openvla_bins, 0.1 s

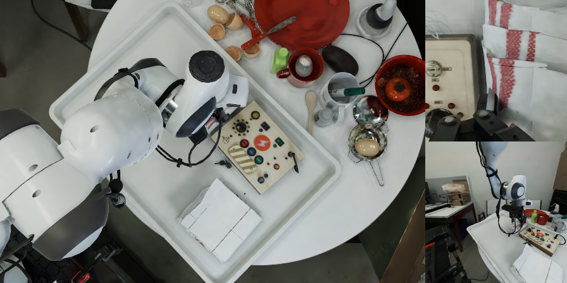R -8 -87 1292, 0 17 99, -63 -77 13, 75. Camera 1312, 0 -17 -99

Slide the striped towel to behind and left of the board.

128 128 127 128 128 128 98
